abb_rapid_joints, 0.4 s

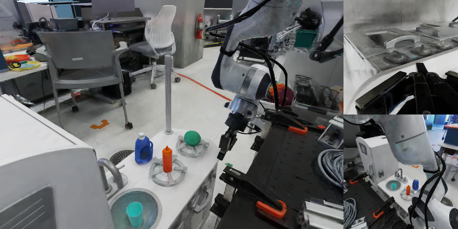R joints -10 75 -19 -92 74 126 -85, 482 -147 42, 6 56 -82, -7 83 56, 0. Camera 274 401 558, 54 -67 -52, -78 -63 0
MoveAbsJ [-9.5,75.4,-18.8,-91.8,73.9,125.9,-85.3], vmax, fine, tool0;
g_MoveTo 0.0;

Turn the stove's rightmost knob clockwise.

MoveAbsJ [-9.9,77.1,-20.0,-90.4,75.8,124.9,-85.2], vmax, fine, tool0;
